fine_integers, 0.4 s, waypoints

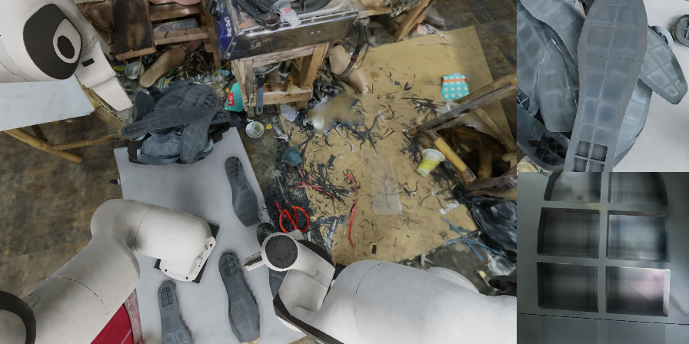R 38 9 135, -2 -2 -100, 65 -76 0, 68. L 294 523 445, 0 0 -100, -62 -79 0, 77. Camera 41 66 922, 30 10 -95, 30 -95 0
3830,938,13495,29373,10881,-467,6810,29395,52264,44473,29667,-10250,-57,7702

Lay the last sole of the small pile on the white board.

-575,1460,11321,29391,10865,-488,6029,29392,52269,44480,29690,-10231,-58,7755
